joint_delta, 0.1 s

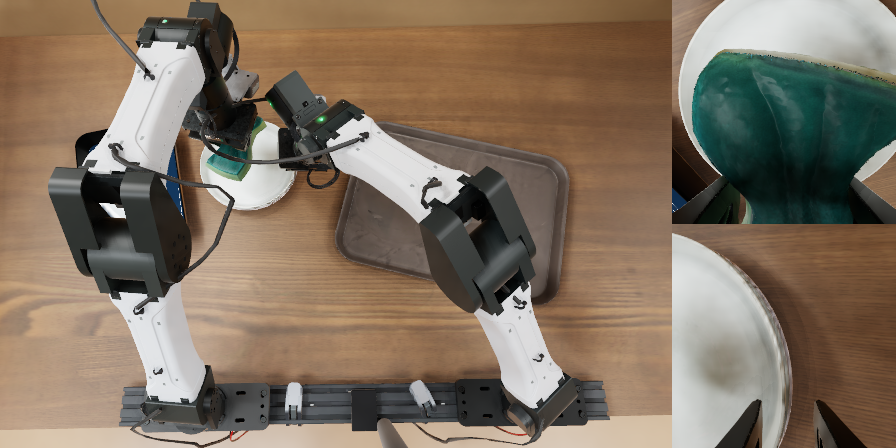R joints 39 136 109 -40 0 36, 429 102 59, 32 27 -91, 8 -96 -26, 26. L joints -6 126 113 -77 -1 11, 427 212 119, -1 0 -100, -28 -96 1, 48. Camera 62 33 790, 30 1 -95, -2 -100 -1

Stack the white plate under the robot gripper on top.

R487392488452509487501 L501507448558499501495
